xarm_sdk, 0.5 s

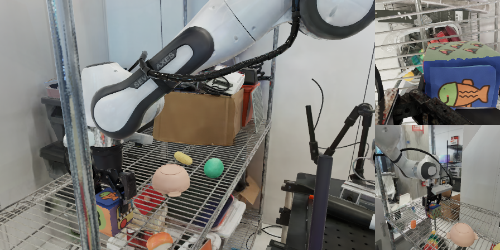R 743 149 55, -1 3 -100, -99 10 1, 86. Camera 305 617 469, 41 -85 -31, -90 -44 0
arm.set_servo_cartesian([742.6, 148.6, 54.7, 179.5, 1.8, -96.0])
arm.set_gripper_position(827)

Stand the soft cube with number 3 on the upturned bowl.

arm.set_servo_cartesian([747.7, 148.8, 51.7, 179.7, 1.8, -96.0])
arm.set_gripper_position(282)
